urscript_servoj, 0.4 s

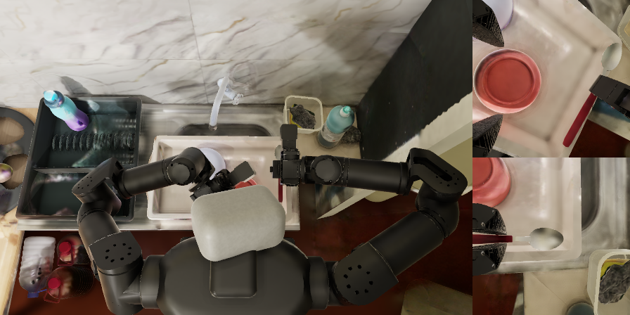R joints -89 -58 107 -135 -144 6 -74, 345 -148 110, 26 -1 -97, -1 -100 0, 11. L joints -50 36 -66 -126 117 70 65, 280 -10 87, 22 -37 -90, -87 -50 -1, 92. Camera 28 -10 1215, 31 1 -95, 1 -100 -1
servoj([-1.5465, -1.0161, 1.8615, -2.3609, -2.5070, 0.0988, -1.2860]) # right
rq_move(224) # right
servoj([-0.8747, 0.6326, -1.1545, -2.1963, 2.0361, 1.2190, 1.1414]) # left
rq_move(1) # left

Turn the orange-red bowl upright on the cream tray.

rq_move(255) # right
servoj([-0.8804, 0.6131, -1.1924, -2.1545, 1.9530, 1.2033, 1.0638]) # left
rq_move(0) # left
